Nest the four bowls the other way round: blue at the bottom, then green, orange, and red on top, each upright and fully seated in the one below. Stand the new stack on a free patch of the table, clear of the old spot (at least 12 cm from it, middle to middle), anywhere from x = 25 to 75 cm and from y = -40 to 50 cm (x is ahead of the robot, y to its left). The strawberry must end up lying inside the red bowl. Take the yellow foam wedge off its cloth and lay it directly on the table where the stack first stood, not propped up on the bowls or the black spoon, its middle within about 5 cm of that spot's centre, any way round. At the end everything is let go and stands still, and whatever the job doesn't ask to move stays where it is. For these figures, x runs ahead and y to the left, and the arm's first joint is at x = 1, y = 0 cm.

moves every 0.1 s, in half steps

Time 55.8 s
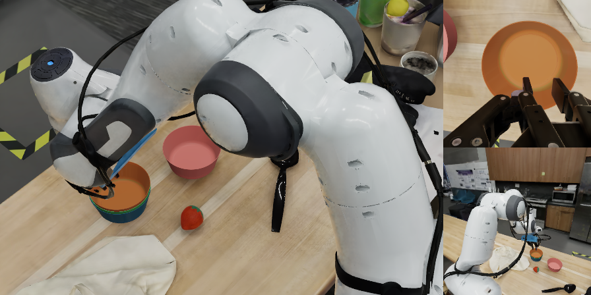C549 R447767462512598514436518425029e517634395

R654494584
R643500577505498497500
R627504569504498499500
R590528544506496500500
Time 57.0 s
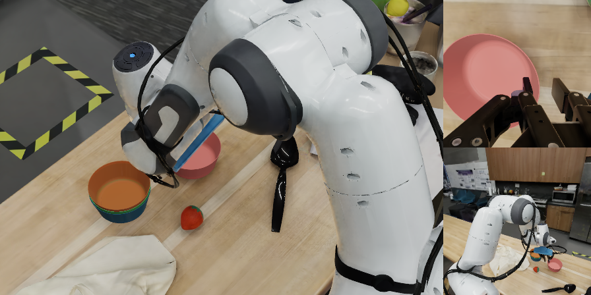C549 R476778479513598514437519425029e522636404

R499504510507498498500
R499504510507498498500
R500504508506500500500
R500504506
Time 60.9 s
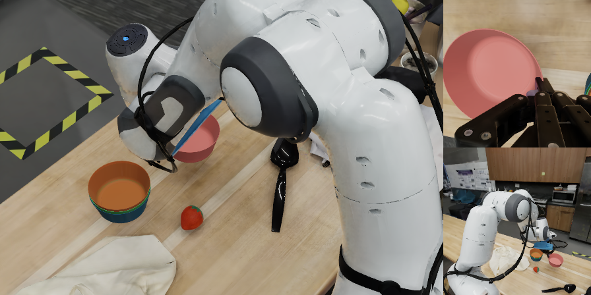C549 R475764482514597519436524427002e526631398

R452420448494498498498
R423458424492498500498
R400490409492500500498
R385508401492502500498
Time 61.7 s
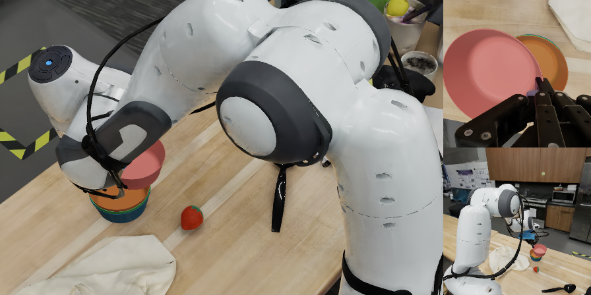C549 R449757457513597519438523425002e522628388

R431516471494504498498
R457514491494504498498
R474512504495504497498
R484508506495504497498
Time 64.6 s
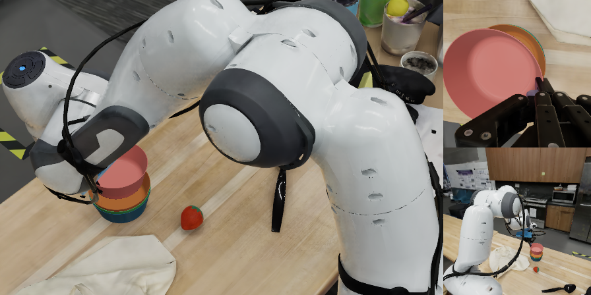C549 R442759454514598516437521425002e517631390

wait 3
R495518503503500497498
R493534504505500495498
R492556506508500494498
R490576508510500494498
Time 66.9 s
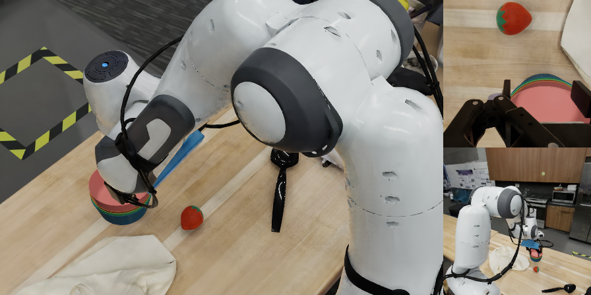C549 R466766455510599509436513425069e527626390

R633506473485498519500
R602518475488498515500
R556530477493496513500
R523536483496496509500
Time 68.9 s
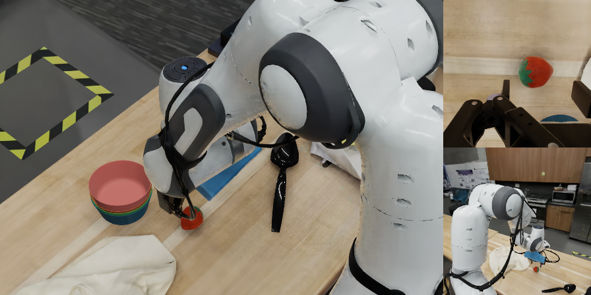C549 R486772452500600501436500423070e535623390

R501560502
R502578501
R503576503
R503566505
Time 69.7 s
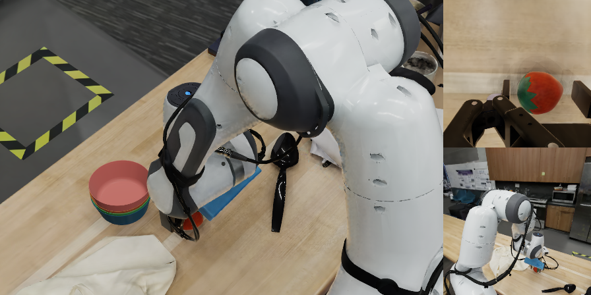C549 R485785451499600500435499424070e529629399

R502500509501500496460
R503502505501498496460
R502502501501500496460
R501502496499500498460
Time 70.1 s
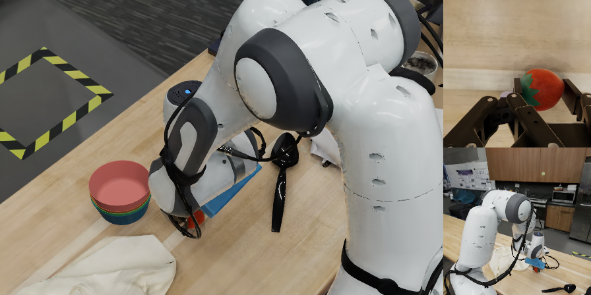C549 R486785453499600501436500423049e529630399

R499502496499502498460
R499502496499502498460
R501502496499502498460
R501502496
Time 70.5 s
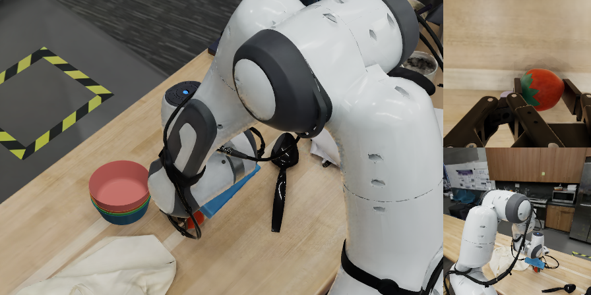C549 R486785452500600501436500424048e529630399

R501502496
R501502496
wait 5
R502486499
R502468499
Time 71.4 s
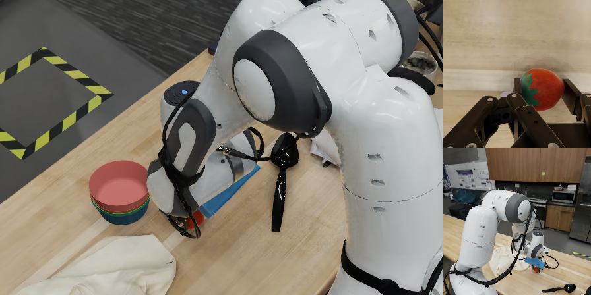C549 R486785452501600500435500424048e529629398

R502422499500506500490
R500376500501512502490
R486342505503528503490
R476324504503544505490
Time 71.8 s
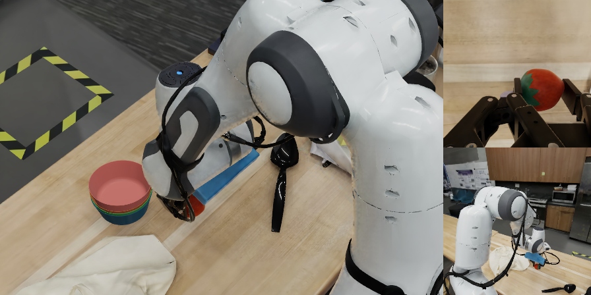C549 R486774453503600499430501429048e533625392

R438354506503558505490
R404392512502568507490
R367438519500576506490
R343472529498580506490
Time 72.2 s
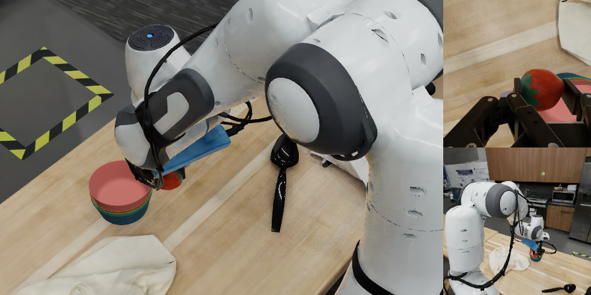C549 R473757455502600501410502457048e535621385

R346508534498572506490
R358536537498562506490
R399568531497546503490
R438590525497532503490
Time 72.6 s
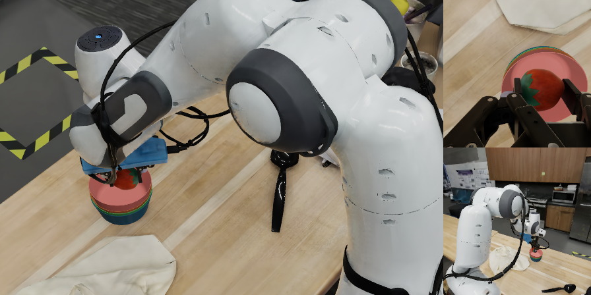C549 R455762457502600500401502485048e525628392

R468580520499518502490
R482564520501510504490
R487540519503504505490
R487526517504502507490
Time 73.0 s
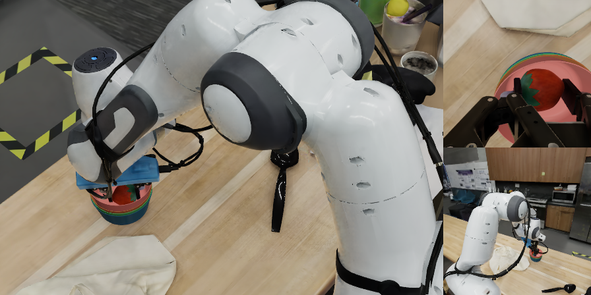C549 R454774458503600498400503491048e519634397

R486508515504502507490
R486498513504502507490
R486492513504502507490
R486490513504500507490
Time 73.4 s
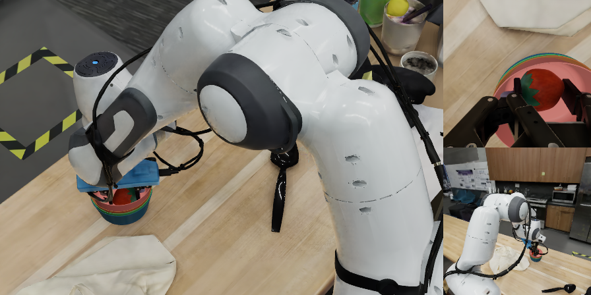C549 R454776458503600498400503491048e518635398

R489490511505500505490
R489490511505500505490
R491492510
R495492505
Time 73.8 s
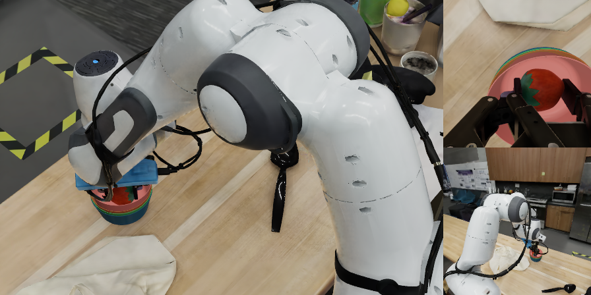C549 R452775460501600500400501491048e518635398

R498494501
R500496500
R501496498
R502496499
R501496498
R501496498
R501496498
R503498497
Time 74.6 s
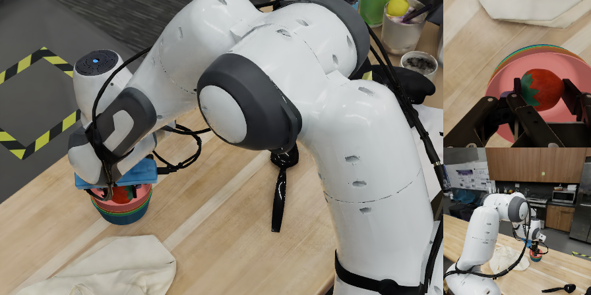C549 R452775460501600501400501491048e518635398

R503498497
R503500497
R503500497
R503500497
R503500497
R503500497
R503500497
R503500497
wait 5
R500502500
R500508500
R500514500
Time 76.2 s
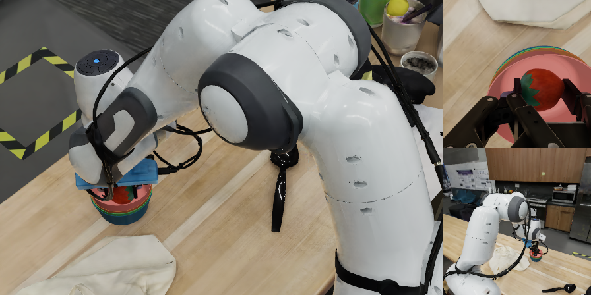C549 R452775460501600500400501492048e518635398

R500520500
R498520501
R495522505
R492524506
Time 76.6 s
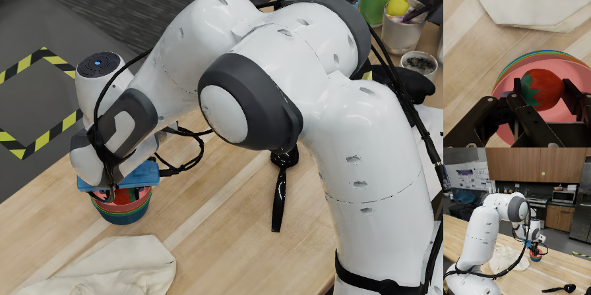C549 R453776459501600500400501492048e518635398

R492526508
R492526508
R489528510
R489528510
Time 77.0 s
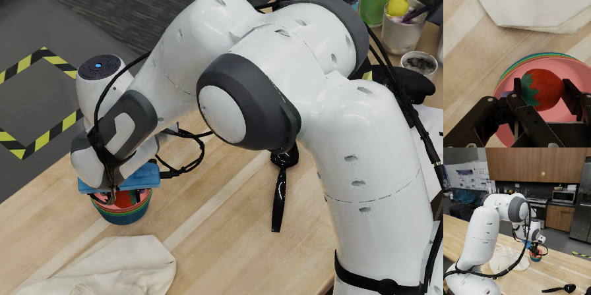C549 R454777458501600499400501492048e518635398

R489530510
R489530510
R489530510
R489530510
R489532510
R489534510
R489536510
R500500500500500500490
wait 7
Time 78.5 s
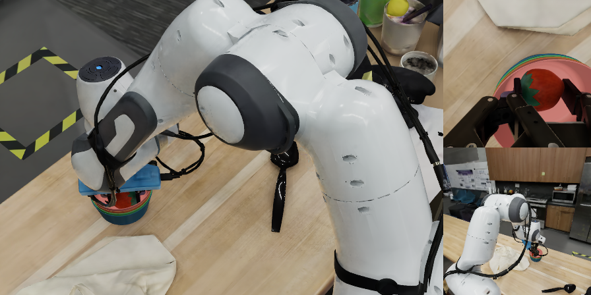C549 R454778458501600499400501492048e517636399

R500500500500500500514
R500500500500500500508
R500500500500500500508
hold
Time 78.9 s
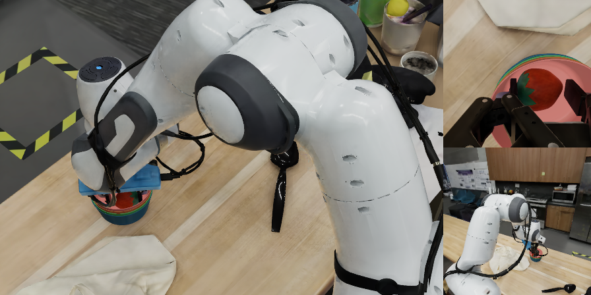C549 R454778458501600499400501492056e518635399

R500484500
R500468500
R502422501
R506382500
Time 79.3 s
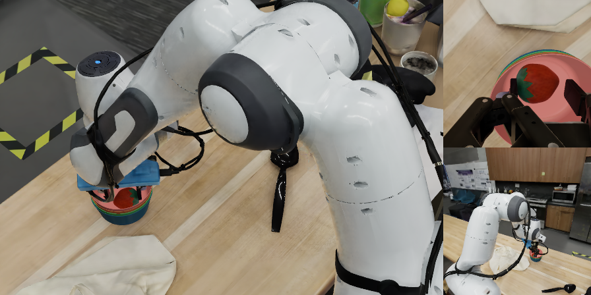C549 R453773459501600500400501492056e520633397

R531358508501500504518
R554352514502502507518
R604388530502502507516
R644426542502502509506
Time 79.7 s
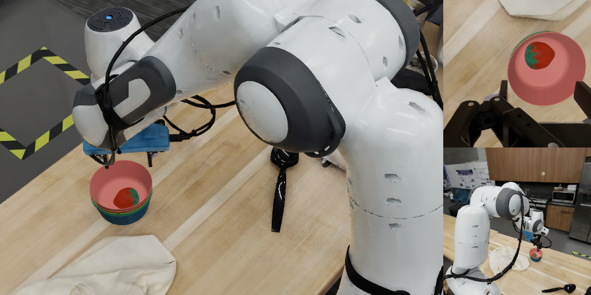C549 R460753462498600501400498493074e529625389

R672466552502504509500
R681488558503504511500
R676498561507504514500
R670500562509502515500
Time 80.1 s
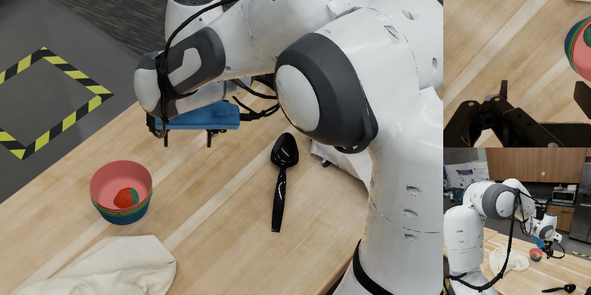C549 R488751471493600501400493496074e540620385

R666498562510502515500
R665496564510504515500
R664494568510504515500
R665494571510504515500
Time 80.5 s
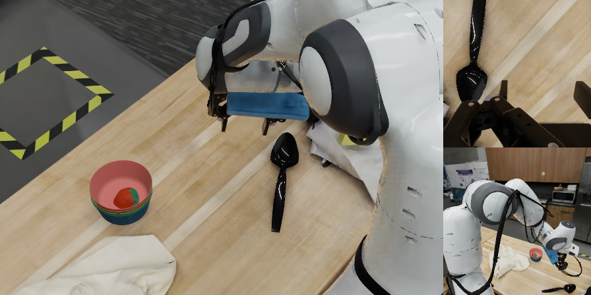C549 R514751480484599503401484499074e547619385

R665496573510504515500
R666496575511502513500
R666498577510502511500
R667500581508502510500
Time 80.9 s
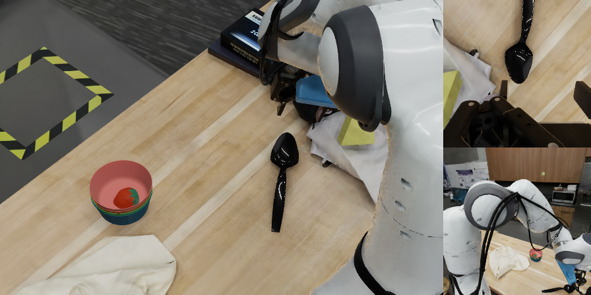C549 R540750488477597509403476501074e552619387

R666504585506502510500
R669508590504500509500
R661524588502500509500
R653538588500500506500
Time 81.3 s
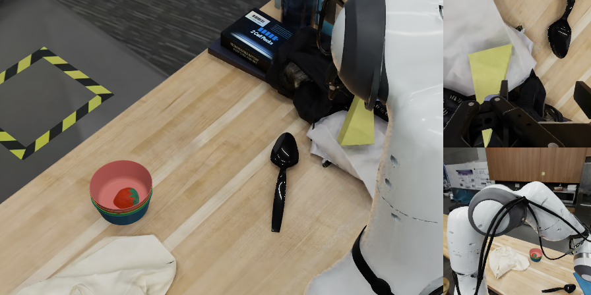C549 R564749497471595513404471502074e557622393

R617546574
R583550561
R545540547
R521528537
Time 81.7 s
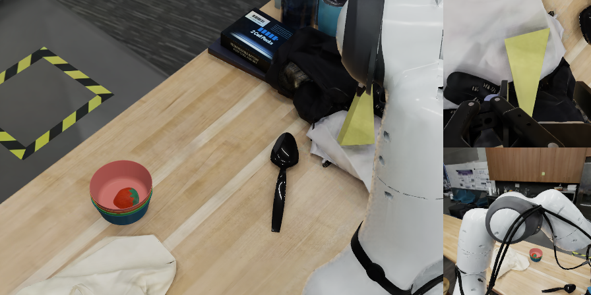C549 R576753502470595513405470502074e559626402

R511518528
R508510523
R509508519
R508508517
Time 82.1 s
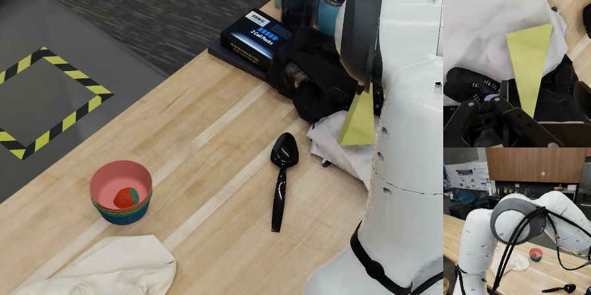C549 R577754504470595512405470502074e559628404

R508510510
R507508506
R504504501
hold
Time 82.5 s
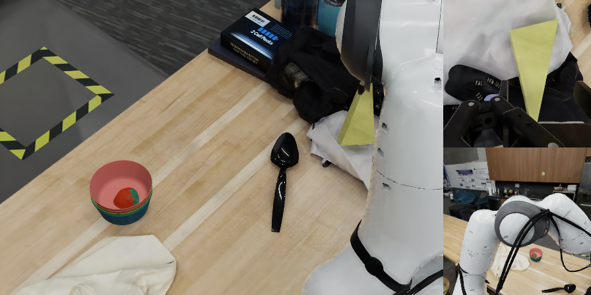C549 R578756506470595512405470502074e560629406

R499496498
R499496498
R499496496
R499496496
R499498496
R499498496
R499498496
R499498496
R499498496
R499498496
R499498496
R499498496
R499498496
R499498496
R499500496
R499500496
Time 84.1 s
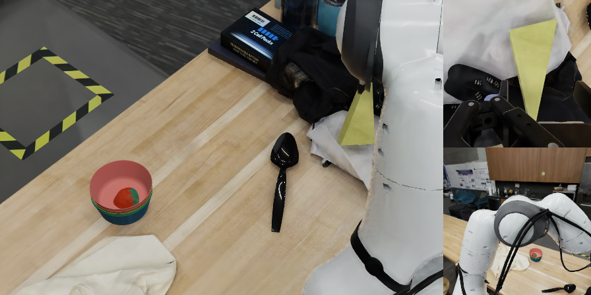C549 R577755506470595512405470501074e560629406

hold
hold
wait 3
R498514501502500501500
R496526501
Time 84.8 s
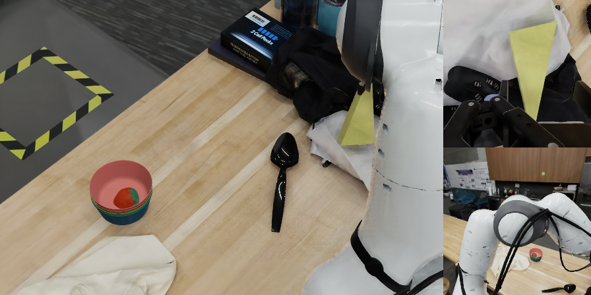C549 R577756505470595511405470501074e560629406

R487562503503500503500
R481594509505500503500
R481606518506500502500
R484606523
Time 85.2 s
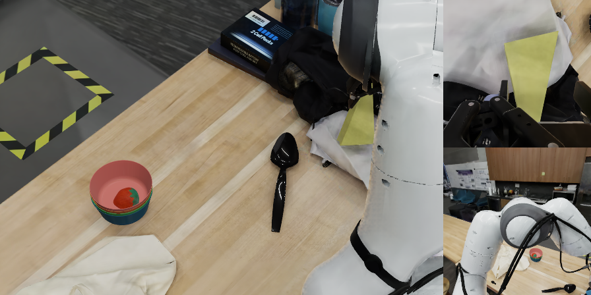C549 R573765503469594511405469500074e559631409

R491586527
R496564530506502502500
R504540532508502502500
R508524531508504502500
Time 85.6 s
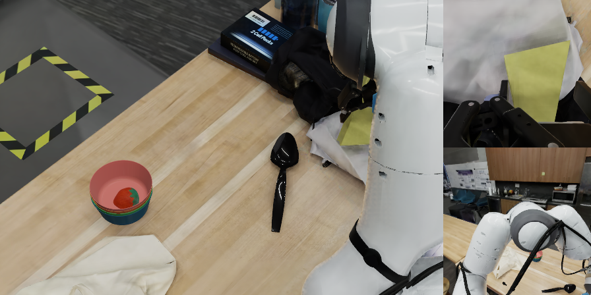C549 R570773503469595510405469500074e559635414

R511516530508504502500
R511512528508504502500
R509512527506502502460
R510514525506502502460
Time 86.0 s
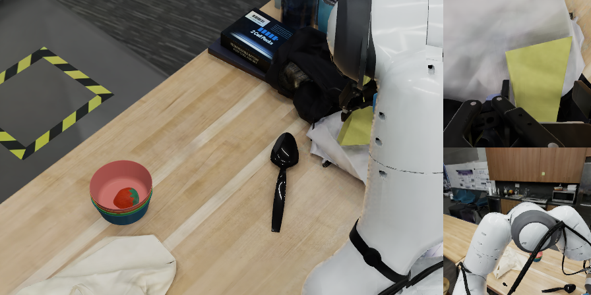C549 R571773505469594511405468500066e559635414

R507514520504502501460
R507514514504502501460
R502510509502500501460
R501508504501500498460
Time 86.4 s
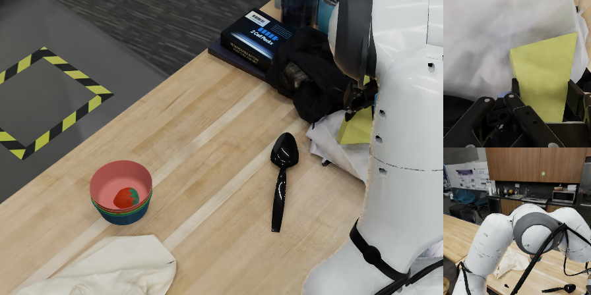C549 R572774506468594513405467500053e560637415

R499492502501500498460
R498478501
R486436498
R475394493
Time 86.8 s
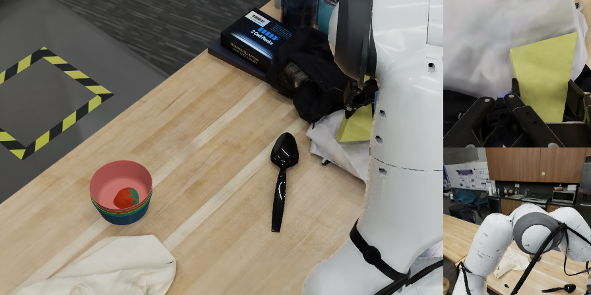C549 R572772508468594515405468500053e559636414

R439378480493502496490
R406374463486504496490
R364410441475506493490
R338448424465508491490
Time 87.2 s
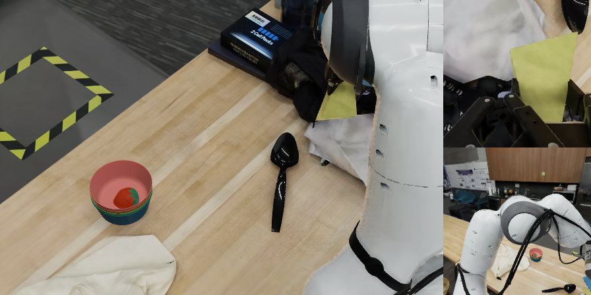C549 R561758510469594513405469501053e556630408

R327480417456512486490
R329498418451514483490
R337504422449516480490
R344502432447516480490
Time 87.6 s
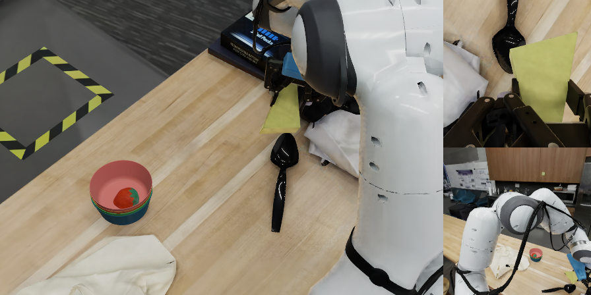C549 R528757499474596492404475512053e546629405

R347504443446518477490
R351506452446518475490
R354516457449516474490
R357526462451514473490
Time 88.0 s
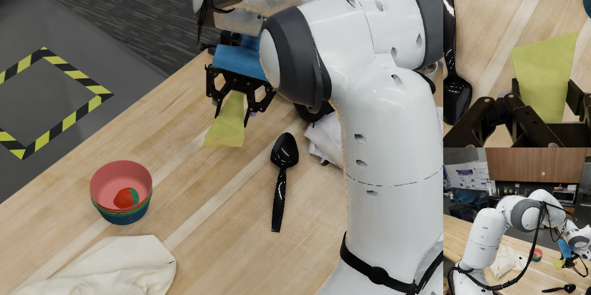C549 R501758491477593470404484524053e537635410

R386558470459512475490
R413586477463510474490
R458604487473508478490
R487610494480508480490
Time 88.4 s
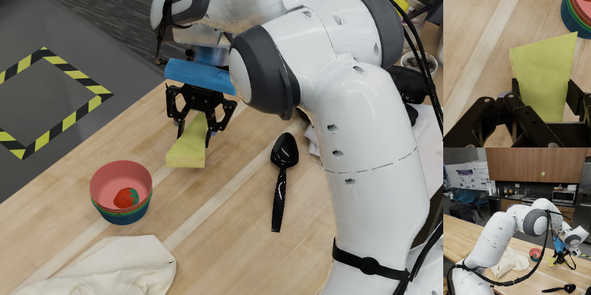C549 R486771487482588457404494528053e529647419

R506586500488506484490
R510558501491506487490
R508532502494506490490
R508518502496506491490
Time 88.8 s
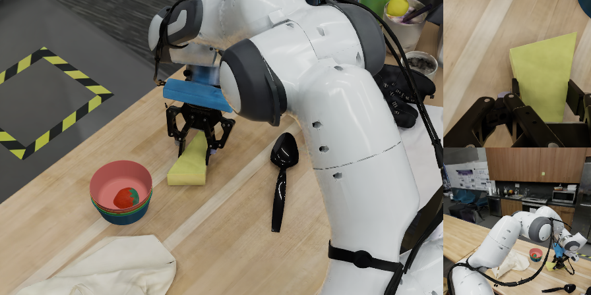C549 R486783487484587454404498528053e526656424

R508506500498506493490
R508504500498506493490
R509504498498506491490
R509504498498506491490
R507504498498506491490
R507504498498506491490
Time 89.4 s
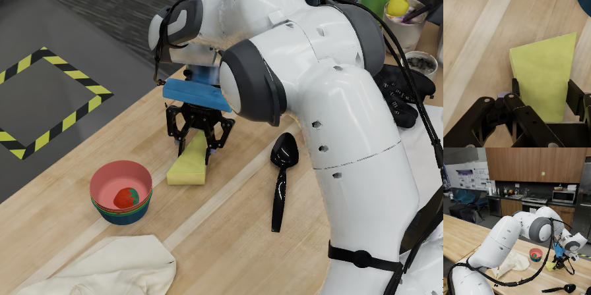C549 R486783488484587454404498529053e526656424

R509504498498504493490
R509504496498502493490
R509504496498502493490
R509504496498502493526
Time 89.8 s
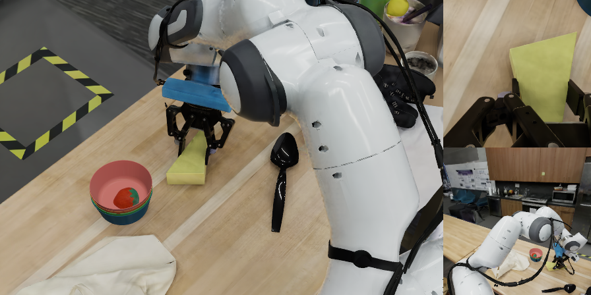C549 R486783488484587454405499530053e526656424

R509504496498502493526
R509504496498500493526
R509500496497500495520
R508482500499500496511
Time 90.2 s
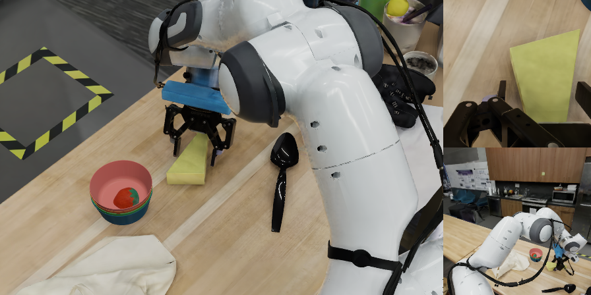C549 R486785488484587453405500531078e526657424

R509466504
R511430511
R513398514
R516372517
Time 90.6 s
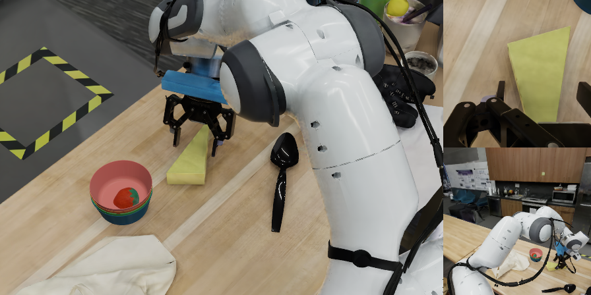C549 R486778491485587454405500532079e527656424

R518358517
R518380509
R516408502
R514446493
